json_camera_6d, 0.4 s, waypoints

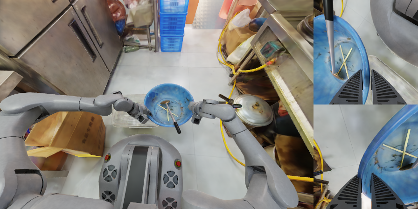R 265 24 852, 7 0 100, -97 -22 7, 25. L -54 91 828, 38 32 87, -73 68 7, 25. Camera 1208, -4 -49 -87
{"right": {"position": [0.265, 0.024, 0.852], "rotation": [-0.223, 0.975, 0.013, -0.972, -0.224, 0.072], "gripper": 0.025}, "left": {"position": [-0.054, 0.091, 0.828], "rotation": [0.572, 0.657, -0.491, -0.726, 0.684, 0.071], "gripper": 0.025}}

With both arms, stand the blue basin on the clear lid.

{"right": {"position": [0.105, 0.014, 0.861], "rotation": [-0.269, 0.963, 0.026, -0.959, -0.271, 0.087], "gripper": 0.015}, "left": {"position": [-0.216, 0.064, 0.845], "rotation": [0.527, 0.688, -0.499, -0.755, 0.649, 0.097], "gripper": 0.000}}
